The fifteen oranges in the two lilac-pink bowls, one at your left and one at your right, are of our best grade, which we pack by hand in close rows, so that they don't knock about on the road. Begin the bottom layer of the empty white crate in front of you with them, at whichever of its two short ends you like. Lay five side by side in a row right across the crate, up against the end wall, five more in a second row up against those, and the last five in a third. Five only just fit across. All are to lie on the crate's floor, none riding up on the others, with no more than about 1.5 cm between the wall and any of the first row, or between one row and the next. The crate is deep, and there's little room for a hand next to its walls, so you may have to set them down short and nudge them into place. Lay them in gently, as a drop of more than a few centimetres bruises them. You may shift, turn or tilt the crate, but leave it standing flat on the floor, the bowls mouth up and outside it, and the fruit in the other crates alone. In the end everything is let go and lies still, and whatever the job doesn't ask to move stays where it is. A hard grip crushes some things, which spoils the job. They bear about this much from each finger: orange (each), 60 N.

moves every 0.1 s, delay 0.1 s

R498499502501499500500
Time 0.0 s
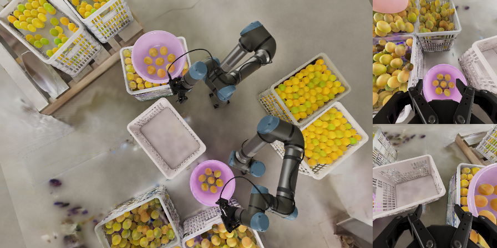C585 R486760319455588483463499593088 L556762146457588481459500591088

R494495509504497498500
R488489519508494496500
R482485528512490493500
R479484535513488492500
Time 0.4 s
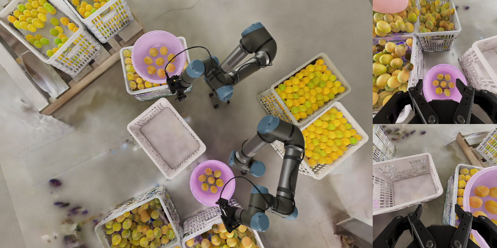C585 R484758323458590486458494591088 L556762146457588481459500591088

R478484540512486490500
R479485542510487490500
R482488540507488490500
R486492533505490492500
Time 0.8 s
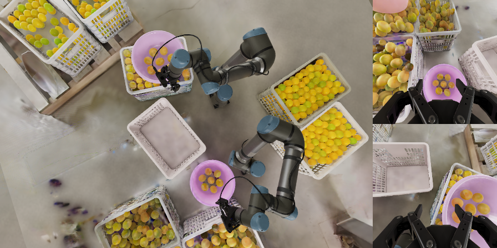C585 R477752336469595493444488582088 L556762146457588481459500591088

R491495522503493494500
R495498510501497497500
R499499502
hold
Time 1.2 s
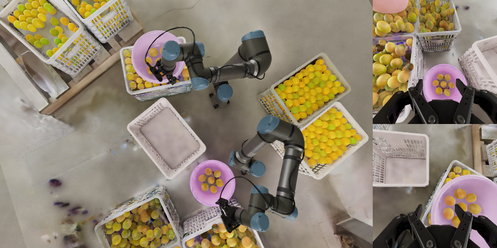C585 R473750345478597495436489576088 L556762146457588481459500591088

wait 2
R498501503501499500500
R493506510502497499500
R487513521504494497500
R481521533505491495500
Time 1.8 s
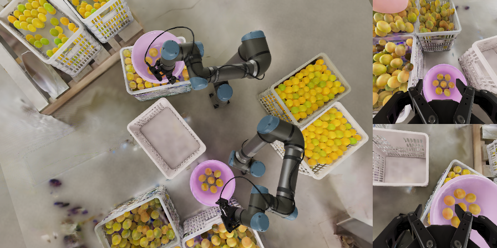C585 R472751345478598496435489575088 L556762146457588481459500591088

R478526543505488493500
R478531551505486492500
R480533556504486491500
R484535557503486491500
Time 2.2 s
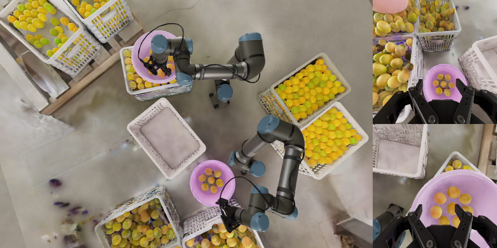C585 R464761362488599500423491563088 L556762146457588481459500591088

R487534556501487492500
R492531550500488493500
R495525541500491494500
R498516526500494496500
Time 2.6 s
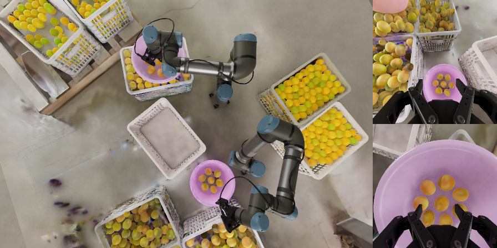C585 R460773381498600500413498550088 L556762146457588481459500591088

R499507512500497498500
R500502503
hold
hold
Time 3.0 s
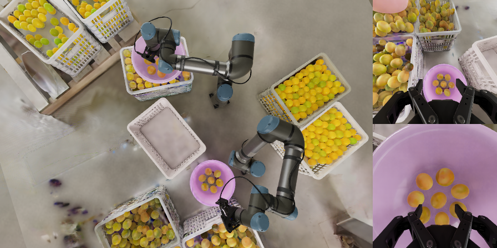C585 R460776385500600500411500546088 L556762146457588481459500591088

hold
L496509498501501499500
L487534495504502495500
L473571495508504490500
L462607502510507485500
L459632518510509481500
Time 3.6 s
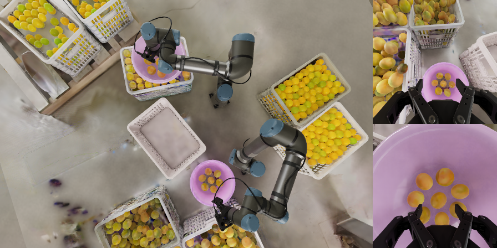C585 R460776385500600500411500546088 L550778145463592488462497592088

L466645537508510479500
L482595531504506486500
L492590539502507486500
L501585543501507486500
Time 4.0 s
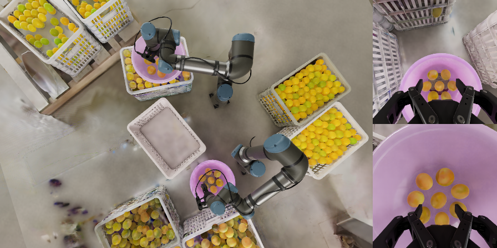C585 R460776385500600500411500546088 L539820155483599499471496596088

L506602555501509483500
L509563536500505489500
L505528517500502495500
L501507504
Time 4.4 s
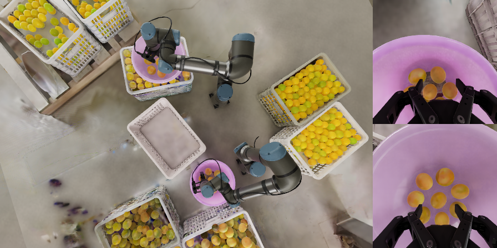C585 R460776385500600500411500546088 L541848170499600500479500598088

hold
hold
hold
R500504501500501500484
R499509502500501500484
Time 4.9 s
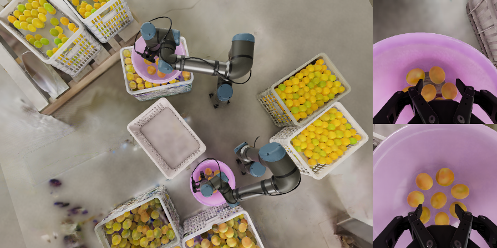C585 R460776385500600500411500546087 L541849170500600500479500598088

R499512502500501500485
R499512502
R500512502
R499512503
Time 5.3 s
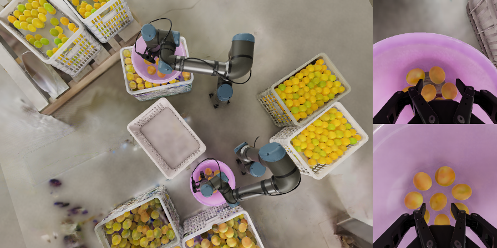C585 R460779386500600500412500547071 L541849170500600500478500598088

R499514502
R499515501
R500513500
R500511500
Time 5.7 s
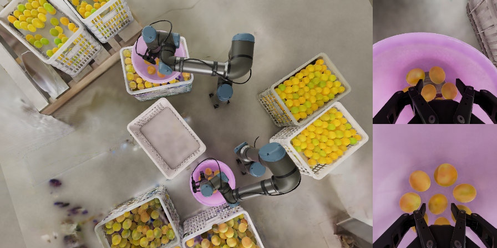C585 R459785387500600500412500547071 L541849170500600500478500598088

R500511500
R500508500
R500506500
R500504500
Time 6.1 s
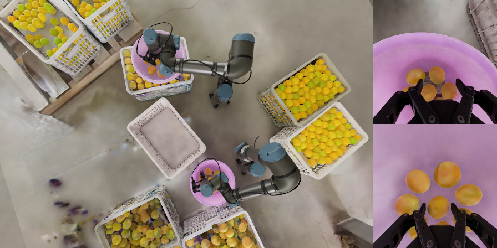C585 R459789387500600500412500547071 L541849170500600500478500598088

R500504500
hold
R500499500500500501460
R500499500500500501460
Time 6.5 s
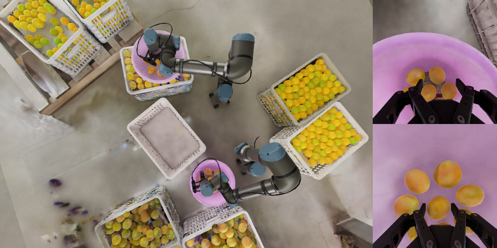C585 R459790387500600500412500547071 L541849170500600500478500598088

R500498500500500500460
R500497500500500500460
R500497500500500500460
R500497500500500500460
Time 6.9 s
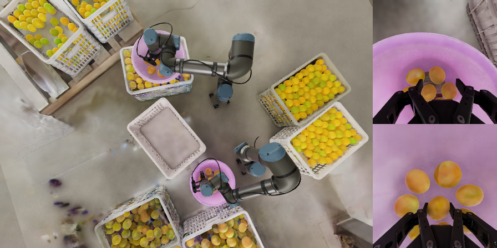C585 R459789387500600500412500547059 L541849170500600500478500598088

R500496500
R500495500
R499492500
R499489500
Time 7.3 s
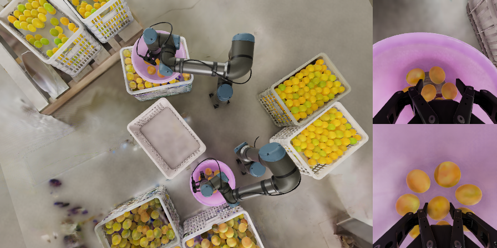C585 R460788387500600500412501547058 L541849170500600500478500598088

R499486500
R500486500
R500486500
R500486500
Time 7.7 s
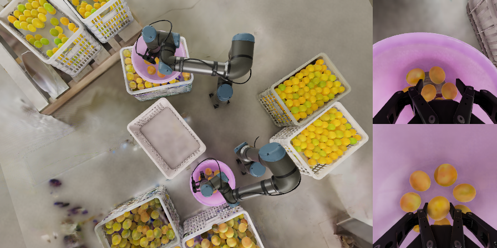C585 R459783387500600500412500547058 L541849170500600500478500598088

R500491500
R500495500
hold
hold
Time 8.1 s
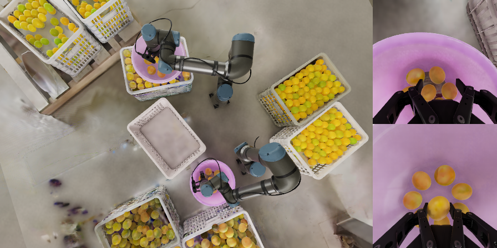C585 R459780387500600500412500547058 L541849170500600500478500598088

R494478474499490502490
R490429416495468505490
R491433420495470505490
R505413398493460506490
R516432420495468505490
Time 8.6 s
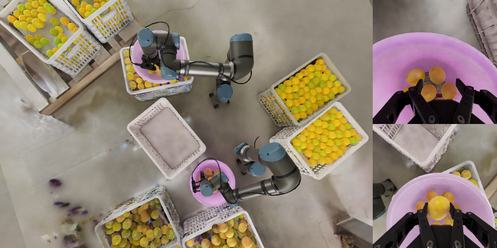C585 R457762364497600494402498519058 L541849170500600500478500598088

R514439430495472505490
R507484481499492501490
hold
hold
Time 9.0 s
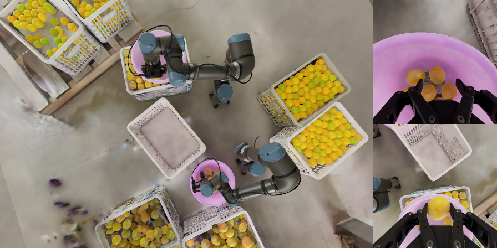C585 R461745346495599489400494493058 L541849170500600500478500598088

hold
hold
R496504491499497501490
R487516469497488501490
R477534437494476503490
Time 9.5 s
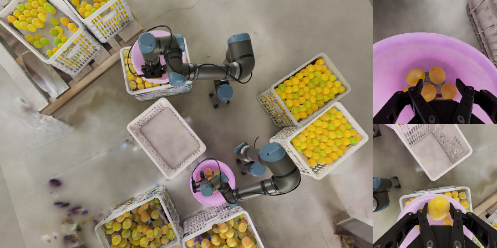C585 R461746345495599489400494492058 L541849170500600500478500598088

R473551405492464504490
R479564379489455505490
R492572363488449505490
R501548408492465504490
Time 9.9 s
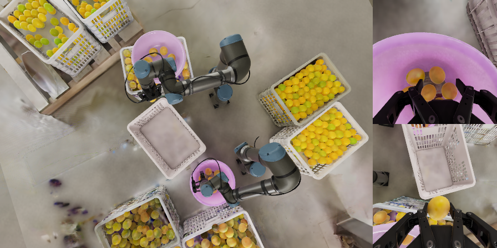C585 R452764309498597476415486449058 L541849170500600500478500598088

R514549408492465505490
R527553403490462505490
R526548414491466504490
R532543427491469504490
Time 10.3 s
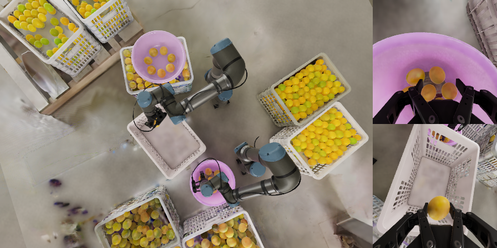C585 R458784273507594465450473418058 L541849170500600500478500598088

R537539434491471504490
R549547423490466504490
R534529454494479503490
R516514480497490501490
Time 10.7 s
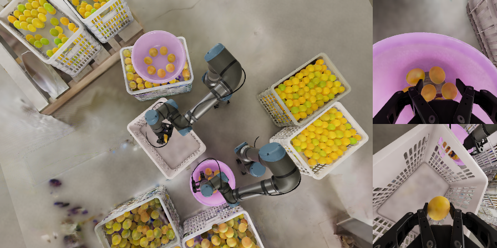C585 R472798249516590460483462409058 L541849170500600500478500598088

R504503495
hold
hold
hold
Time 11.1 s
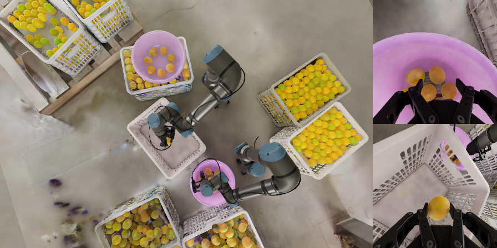C585 R474800246518589459489460409058 L541849170500600500478500598088

R498505494499498501490
R494518478497493503490
R491537454494486506490
R491557434491479508490
R495571423488474510490
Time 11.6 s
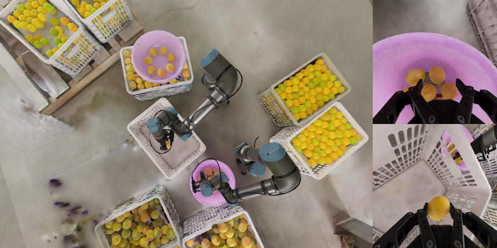C585 R472805239518589457497457410058 L541849170500600500478500598088

R502579422487472511490
R510580427487472512490
R516575439489475511490
R517563454491480509490
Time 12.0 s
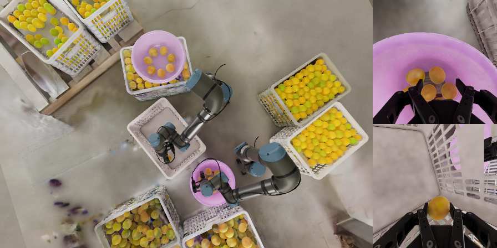C585 R473835209522584450536445424058 L541849170500600500478500598088

R513542471494487505490
R507520487497494502490
R503506497
hold
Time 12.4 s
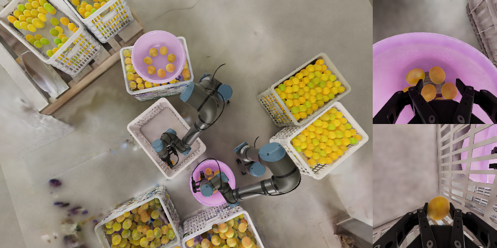C585 R477849199525581447550443435058 L541849170500600500478500598088

hold
hold
hold
L501505500500501500483
L501510500499501500483
